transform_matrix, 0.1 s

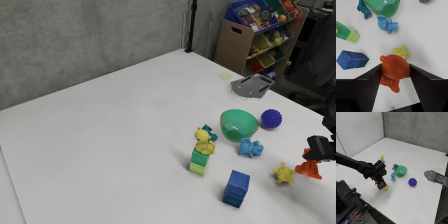R 322 -99 172, 48 5 -87, -43 -86 -28, 44. Camera 299 490 675, 57 -51 -65, -65 -76 2
matrix: 0.765 -0.427 0.482 0.322 -0.511 -0.858 0.050 -0.099 0.393 -0.285 -0.875 0.172; gripper: 0.044

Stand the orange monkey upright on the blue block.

matrix: 0.737 -0.085 0.670 0.349 -0.162 -0.985 0.054 -0.043 0.656 -0.149 -0.740 0.189; gripper: 0.039
